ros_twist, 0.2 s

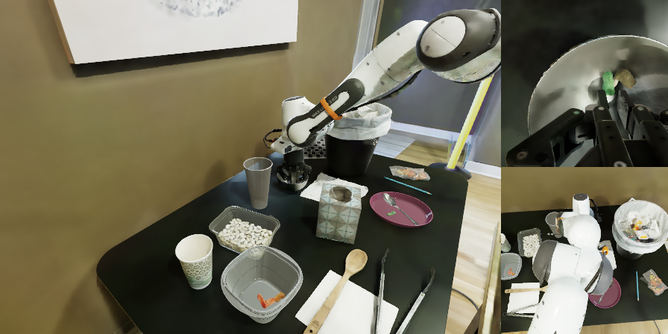R 699 -118 19, -4 -2 -100, -82 -57 4, 17. Camera 214 600 562, 63 -62 -47, -72 -70 -4

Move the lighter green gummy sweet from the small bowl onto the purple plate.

twist: {linear: {x: 0.000, y: -0.002, z: -0.002}, angular: {x: 0.00, y: 0.00, z: 0.00}}
gripper: {position: 0.018}
